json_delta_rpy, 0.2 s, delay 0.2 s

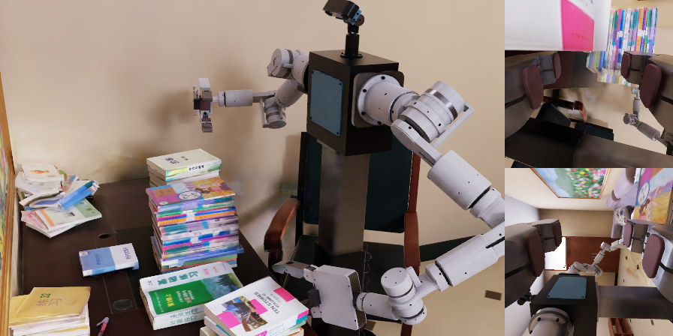R 380 -350 460, 21 98 -1, -1 -1 -100, 101. L 342 274 95, 37 -89 -27, 10 -25 96, 101. Camera 951 1674 1018, -32 -88 -34, -94 35 0

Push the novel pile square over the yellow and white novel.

{"left": {"position": {"x": -10.5, "y": 18.9, "z": 38.6}, "rotation": {"roll": -3.2, "pitch": -1.7, "yaw": -0.9}}}
